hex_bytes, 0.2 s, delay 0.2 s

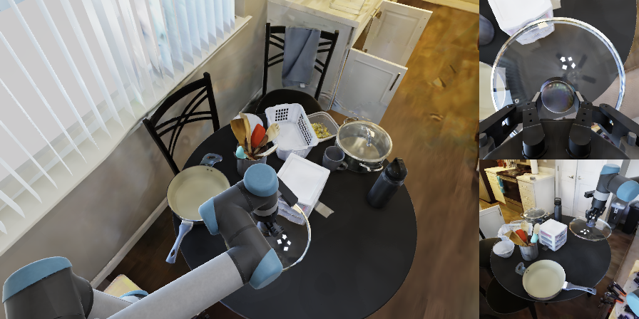R 80 880 407, 11 99 8, 58 0 -82, 48. Camera 1231, 0 81 59, 100 0 0

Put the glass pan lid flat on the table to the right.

945958A087EF80487AE6F
